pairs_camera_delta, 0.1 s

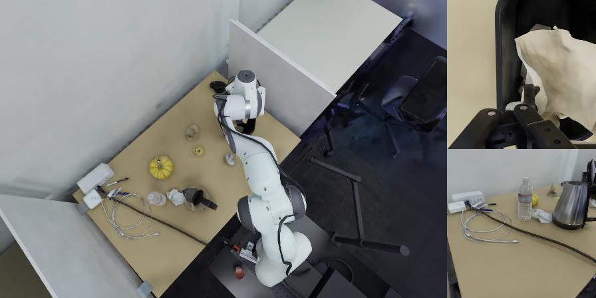R 84 -170 1167, 1 30 95, -12 95 -30, 56. Camera 1300, -1 -30 -95

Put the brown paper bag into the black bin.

position x=-2 y=-3 z=+3 rotation rx=-0.2 ry=-0.1 rz=-0.3 grip=-39
